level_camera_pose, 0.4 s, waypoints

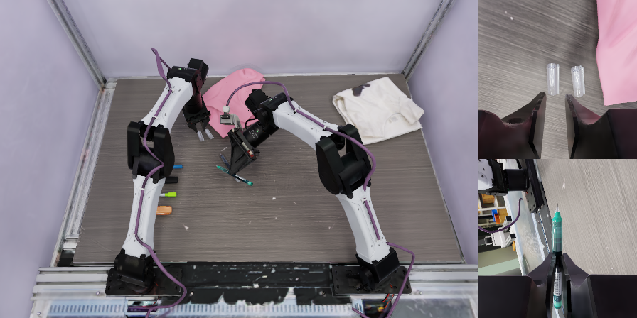R -47 846 446, -78 44 -44, 25 87 43, 9. L -165 916 646, -8 98 20, 93 0 37, 21. Camera 966, -3 87 49, 100 3 0
R488711361422544456525587543009 L459729411492598520593500537021

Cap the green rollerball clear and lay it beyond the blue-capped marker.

R488712361422544455525587542000 L459731412493598520593499537020
